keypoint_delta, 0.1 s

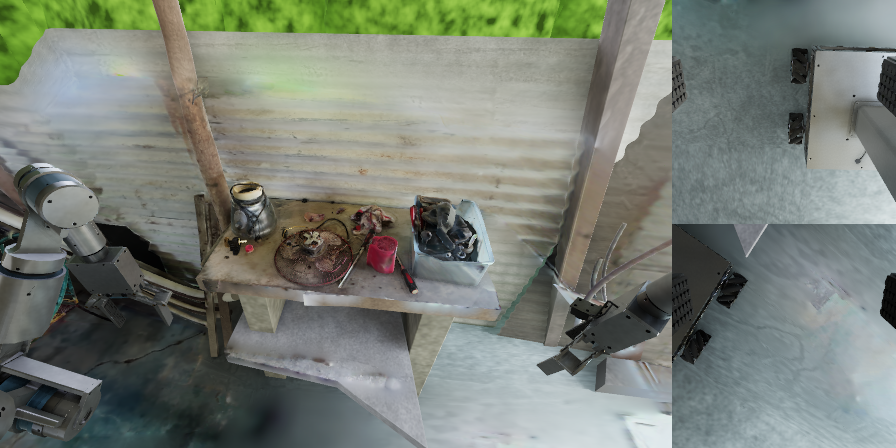R 420 539 274, -2 98 20, 81 -10 57, 93. L -413 573 357, -1 100 1, 100 1 3, 93. Base. Camera 800, 0 63 78, 100 0 0

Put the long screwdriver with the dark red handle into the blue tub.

R500500500500500500500500500 L500500500500500500500500500 B509502500
